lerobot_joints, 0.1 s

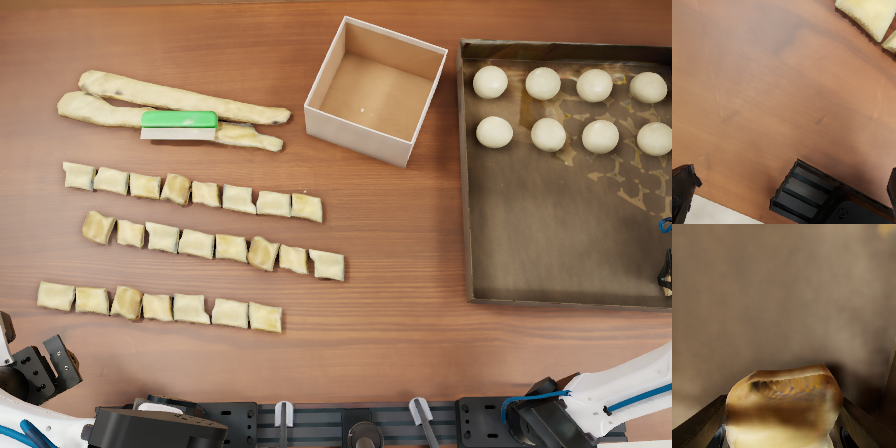R joints -52 114 71 -48 0 -51, 209 -525 18, -1 1 -100, -4 -100 -1, 52. L joints 77 66 49 -66 8 46, 67 433 128, 17 8 -98, 50 -87 1, 94. Camera 38 27 919, 29 0 -96, -2 -100 -1
{"right_j1.pos": -52.3, "right_j2.pos": 113.6, "right_j3.pos": 71.5, "right_j4.pos": -48.0, "right_j5.pos": 0.1, "right_j6.pos": -50.8, "right_grip.pos": 55, "left_j1.pos": 76.8, "left_j2.pos": 65.9, "left_j3.pos": 49.1, "left_j4.pos": -65.8, "left_j5.pos": 7.9, "left_j6.pos": 46.3, "left_grip.pos": 100}

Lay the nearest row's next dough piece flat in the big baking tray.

{"right_j1.pos": -52.4, "right_j2.pos": 111.3, "right_j3.pos": 71.6, "right_j4.pos": -48.7, "right_j5.pos": 0.2, "right_j6.pos": -50.9, "right_grip.pos": 56, "left_j1.pos": 76.8, "left_j2.pos": 65.9, "left_j3.pos": 49.1, "left_j4.pos": -65.8, "left_j5.pos": 7.9, "left_j6.pos": 46.3, "left_grip.pos": 100}
